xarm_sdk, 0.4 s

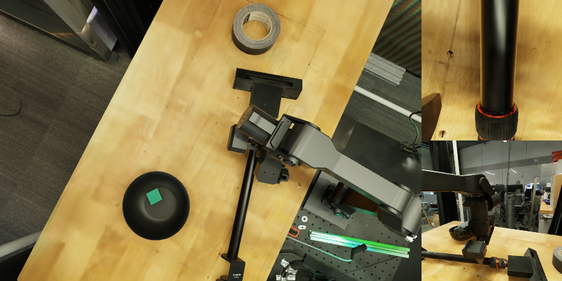R 299 -8 78, 16 5 -99, 95 28 17, 86. Camera 391 100 873, 3 -8 -100, -88 -47 1
arm.set_servo_cartesian([299.3, -7.9, 78.0, 170.5, -0.3, 106.6])
arm.set_gripper_position(847)

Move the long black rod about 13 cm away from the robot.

arm.set_servo_cartesian([300.4, -12.2, 40.0, 170.7, -0.3, 105.4])
arm.set_gripper_position(685)
